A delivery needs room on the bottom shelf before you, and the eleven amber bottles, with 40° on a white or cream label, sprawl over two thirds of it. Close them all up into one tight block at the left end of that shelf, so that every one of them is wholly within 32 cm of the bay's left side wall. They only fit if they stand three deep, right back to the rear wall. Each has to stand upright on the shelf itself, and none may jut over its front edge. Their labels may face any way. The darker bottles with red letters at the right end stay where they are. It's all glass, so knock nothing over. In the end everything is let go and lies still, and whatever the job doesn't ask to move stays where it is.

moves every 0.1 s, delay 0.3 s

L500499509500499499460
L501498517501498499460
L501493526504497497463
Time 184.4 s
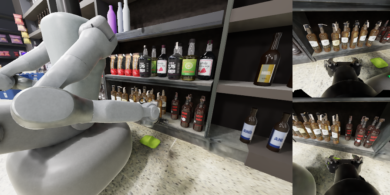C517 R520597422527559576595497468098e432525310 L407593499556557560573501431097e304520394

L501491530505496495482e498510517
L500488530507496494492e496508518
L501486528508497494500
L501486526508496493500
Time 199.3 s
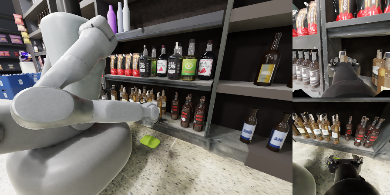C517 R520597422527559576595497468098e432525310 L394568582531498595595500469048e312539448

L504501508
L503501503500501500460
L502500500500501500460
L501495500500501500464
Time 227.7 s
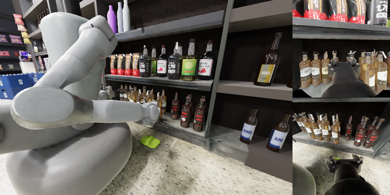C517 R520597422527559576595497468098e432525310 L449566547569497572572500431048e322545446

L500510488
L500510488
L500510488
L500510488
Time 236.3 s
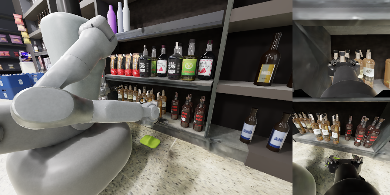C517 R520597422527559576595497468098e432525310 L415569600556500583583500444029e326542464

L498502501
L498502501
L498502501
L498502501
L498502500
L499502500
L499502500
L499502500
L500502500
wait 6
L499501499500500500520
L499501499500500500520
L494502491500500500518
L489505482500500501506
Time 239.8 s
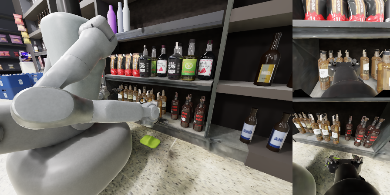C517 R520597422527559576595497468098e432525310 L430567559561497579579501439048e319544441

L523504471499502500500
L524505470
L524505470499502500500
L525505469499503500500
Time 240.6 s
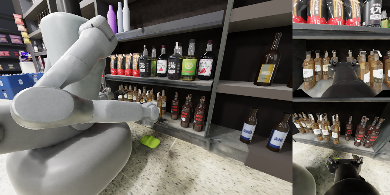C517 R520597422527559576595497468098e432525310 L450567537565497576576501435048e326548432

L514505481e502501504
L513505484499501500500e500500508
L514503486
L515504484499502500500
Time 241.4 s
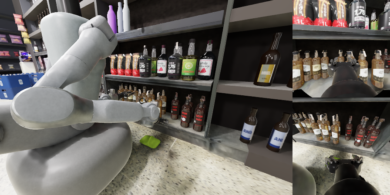C517 R520597422527559576595497468098e432525310 L463567523568497574574500432048e331550432

L508505492
L506505493499501501500
L506505493e499500508
L507504493e500500510
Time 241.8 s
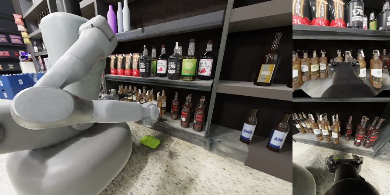C517 R520597422527559576595497468098e432525310 L466567522568497573573500432048e332550434

L505504494
L502505496
L500505498
L500505498
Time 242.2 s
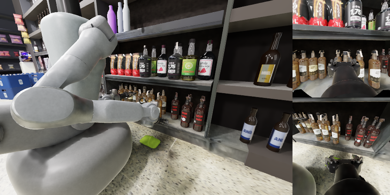C517 R520597422527559576595497468098e432525310 L468567520568497573573500432048e332550436

L500505497
L500505497
L500504498
L499503499
L500502499
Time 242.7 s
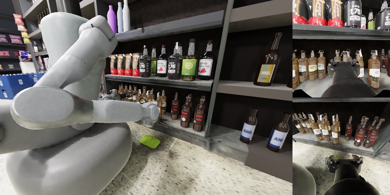C517 R520597422527559576595497468098e432525310 L468567520568498573573500432048e332550436

hold
hold
hold
hold
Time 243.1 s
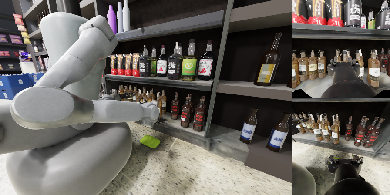C517 R520597422527559576595497468098e432525310 L468568520568498573573500432048e333551437

L506500499
L512500499500501500500
L519499503
L522500508
L522500513e517503522
L518501515e513502526
L511499513
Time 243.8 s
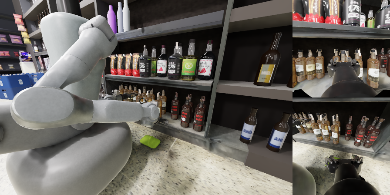C517 R520597422527559576595497468098e432525310 L475569521569498573573500431048e337552439

L509500510
L509500509
L508498508e505499515
L504499505501501500460e501498513
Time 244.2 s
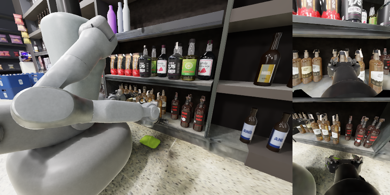C517 R520597422527559576595497468098e432525310 L480569525569499572572500431048e342553445

L502498502501501500460
L501499500500500500464
L501498500500500500472
L501498500500500500472
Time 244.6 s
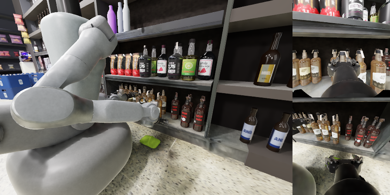C517 R520597422527559576595497468098e432525310 L482569527569498572572500431029e344553448

L500498500500500500472
L500494501
L500489501
L500486500
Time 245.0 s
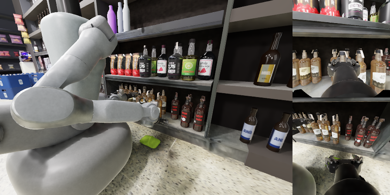C517 R520597422527559576595497468098e432525310 L482569527569499572572500431029e344553448

L500483501e496497510
L501483502e497498511
L503483503503501498490
L504483503502500497490
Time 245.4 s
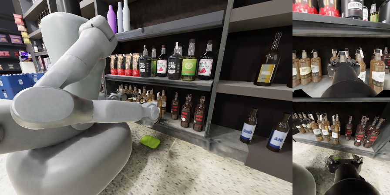C517 R520597422527559576595497468098e432525310 L481569527569502572572500431029e343552449

L503483503502500497490
L503483503502500497490
L503483503502500497490
L503486503502500498490
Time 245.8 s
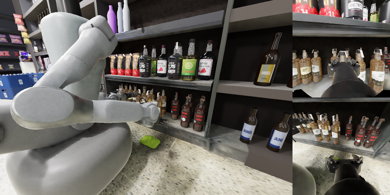C517 R520597422527559576595497468098e432525310 L481569527569502572572501431029e342552450

L501492502
L500496501
L500498501
hold
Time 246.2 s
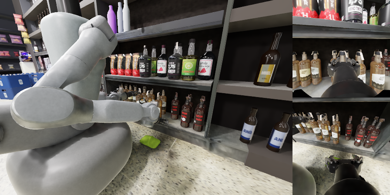C517 R520597422527559576595497468098e432525310 L482566527570499572572501430029e342552451

hold
L495499507
L489499513500499500490
L481500522499498501490
L478501526498498501490
L477502527499498501490
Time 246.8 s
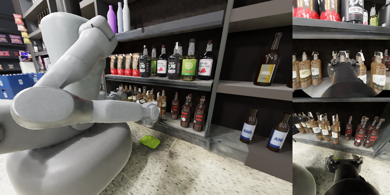C517 R520597422527559576595497468098e432525310 L480565530569499572572501431029e341551452

L476503526500497501490
L476503526
L476503527499498500490
L475504528500497501490
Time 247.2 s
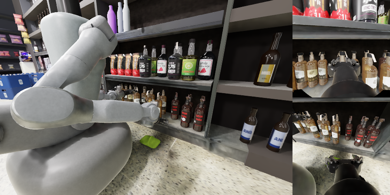C517 R520597422527559576595497468098e432525310 L471564541567500575575501433029e336549455

L475504528
L475505528499498501490
L474504529499497500490e492496503
L475503528500497500490
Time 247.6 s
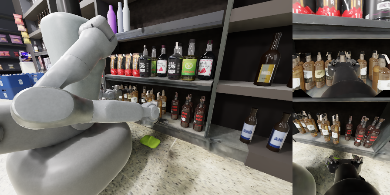C517 R520597422527559576595497468098e432525310 L462564551565500576576500435029e332547458

L474505528
L473506529499497501490
L473504531500497501490
L475501530500497501490
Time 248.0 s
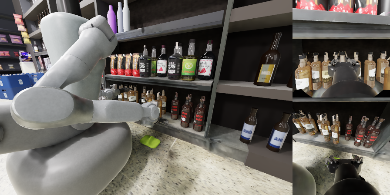C517 R520597422527559576595497468098e432525310 L453564562563500578578500437029e329545460

L474501532500497501490
L474501531
L474501532500497500490e497497504
L475501530500496500490e500499503
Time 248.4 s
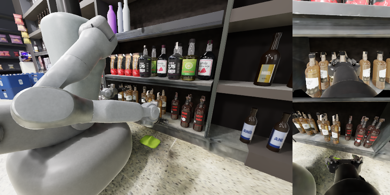C517 R520597422527559576595497468098e432525310 L444565573560500580580500440029e326543463

L479501526
L483501521
L484501519500498501490
L486501516
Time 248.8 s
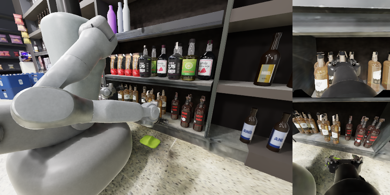C517 R520597422527559576595497468098e432525310 L436565583558500582582500442029e325541465

L489502513
L491501510
L493503507
L495505505
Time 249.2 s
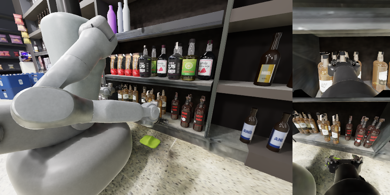C517 R520597422527559576595497468098e432525310 L432566588557501582582501443029e325541467

L496506504
L497507503
L497507502
L497507502
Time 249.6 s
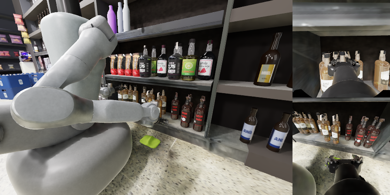C517 R520597422527559576595497468098e432525310 L431567589556501583583500444029e325541467

L497505502
L497502502
L498501502
L498501502
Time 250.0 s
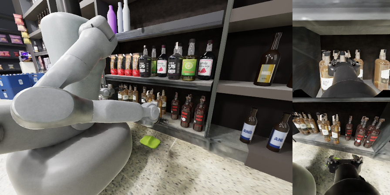C517 R520597422527559576595497468098e432525310 L431569589556501583583501444029e326541467

L498501502
L498500502
hold
hold
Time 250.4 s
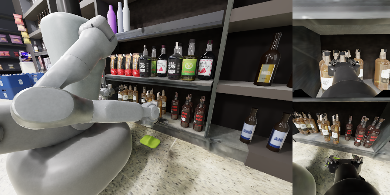C517 R520597422527559576595497468098e432525310 L431569589556501583583501444029e326541467

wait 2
L500500500500499500520
L500500500500499500520
L494503491500500500517
L487515479498500502505
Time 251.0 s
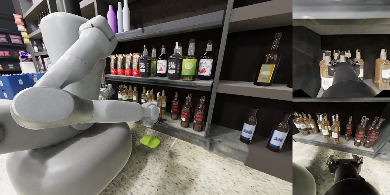C517 R520597422527559576595497468098e432525310 L430568590556500583583501444031e325541467

L484513473
L485506472
L497507470499501500500
L510507469500502500500
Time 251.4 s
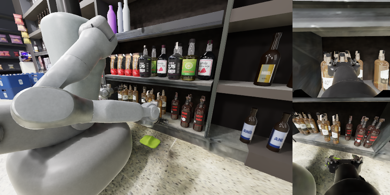C517 R520597422527559576595497468098e432525310 L427566585556498583583501444048e322540464

L522509471499503500500
L527511473498503501500
L530510477498502501500
L532508479498502501500e517512492
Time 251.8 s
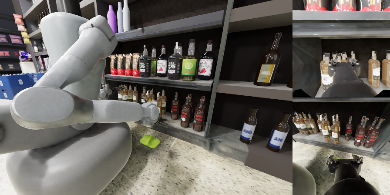C517 R520597422527559576595497468098e432525310 L430565574558496581581500442048e319540459

L533509480498503501500
L532509481499503501500
L532509482499503502500
L531511482498502502500
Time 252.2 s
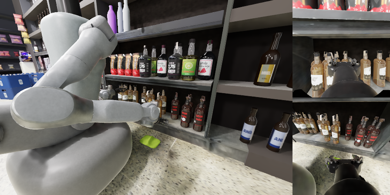C517 R520597422527559576595497468098e432525310 L443566567561496579579500439048e325544457

L532510483498502501500
L533511482498503501500
L532511483498503502500
L530511485498502502500
